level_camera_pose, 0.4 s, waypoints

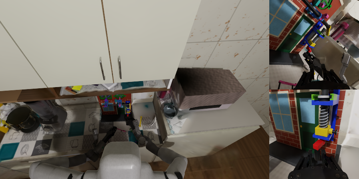R -39 1143 611, -48 0 88, 88 0 48, 23. L -140 1078 478, 55 -4 83, 57 -70 -42, 18. Camera 1231, 2 77 63, 100 -2 0
R490786403452500588588500548023 L465770369555496583557430458018

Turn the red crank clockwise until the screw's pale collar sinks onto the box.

R490786404452500588588500548014 L465770369555496583557429458018
